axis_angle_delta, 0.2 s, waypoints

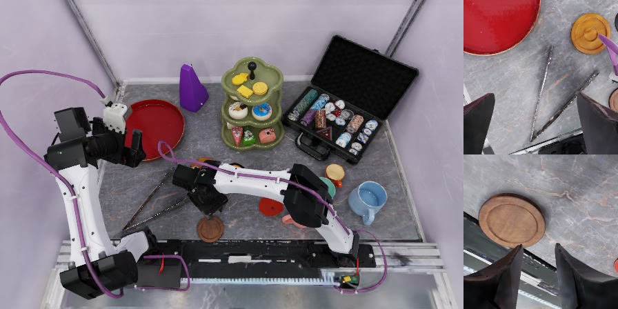R 123 98 66, 6 12 -99, 69 -72 -5, 35. L 240 328 271, 66 -24 -71, -34 -94 1, 86. Camera -163 5 954, 49 4 -87, 2 -100 -3

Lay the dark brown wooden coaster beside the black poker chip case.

right position: -0.8 -0.8 0.2; rotation: -0.83 0.46 0.33 2.9; gripper: 3.4
left position: 0.0 0.0 0.0; gripper: 8.7
